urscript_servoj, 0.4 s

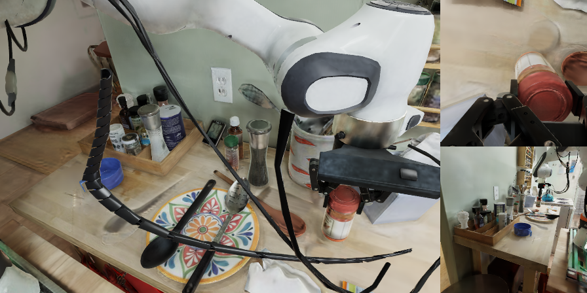R joints -40 33 -15 -91 13 125 -71, 429 -553 128, 3 -1 -100, -16 99 -1, 56. Camera 35 -540 528, 68 44 -58, 49 -87 -8
servoj([-0.7008, 0.5818, -0.2602, -1.5963, 0.2342, 2.1851, -1.2320])
rq_move(94)

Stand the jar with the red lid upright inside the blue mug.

servoj([-0.6906, 0.5389, -0.2747, -1.6142, 0.2102, 2.1317, -1.2126])
rq_move(211)
